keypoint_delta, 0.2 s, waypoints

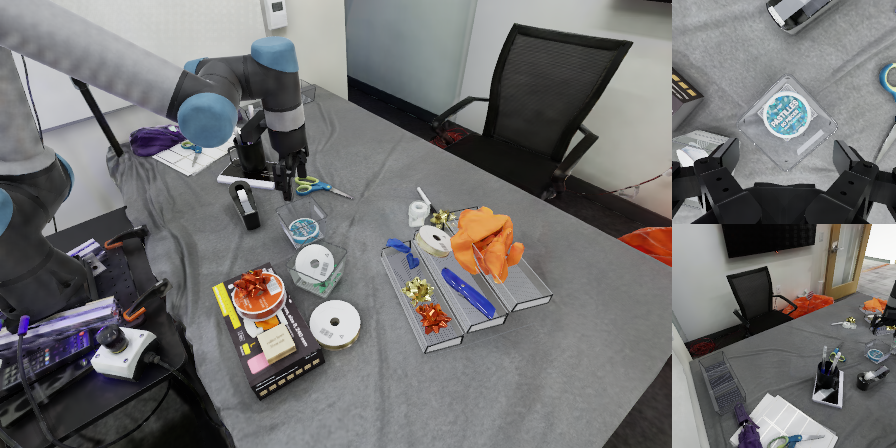R -119 467 637, -1 100 0, 27 0 96, 82. Camera 624, -4 68 73, 100 6 0

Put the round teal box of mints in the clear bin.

R500438500502500500502500500
